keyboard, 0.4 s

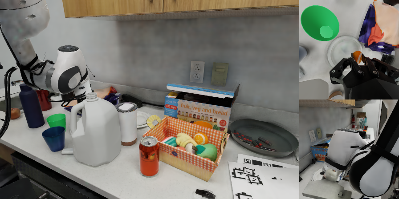R -306 376 777, -5 92 39, 25 -37 89, 36. Camera 448, 0 38 93, 100 1 0

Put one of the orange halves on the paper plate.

> a3 f14 w1 x36
